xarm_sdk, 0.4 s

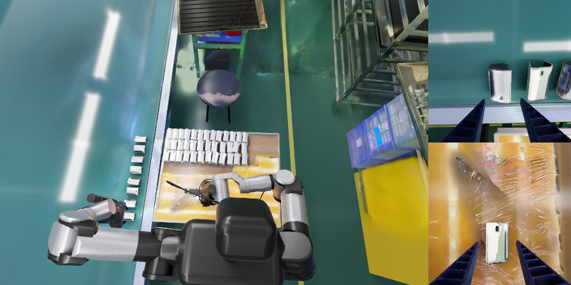R 228 128 58, 0 40 -92, 100 0 0, 55. L 108 508 63, 0 -1 -100, 100 -1 0, 52. Camera 68 48 1319, 34 2 -94, 4 -100 -1
right.set_servo_cartesian([228.3, 127.6, 58.1, -179.9, -23.7, 89.9])
right.set_gripper_position(453)
left.set_servo_cartesian([108.4, 508.1, 63.3, -179.9, 0.5, 89.7])
left.set_gripper_position(427)

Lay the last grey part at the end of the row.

right.set_servo_cartesian([232.5, 113.7, 70.2, -179.9, -23.7, 89.2])
right.set_gripper_position(480)
left.set_servo_cartesian([124.6, 489.6, 73.7, -179.9, 1.5, 89.7])
left.set_gripper_position(457)
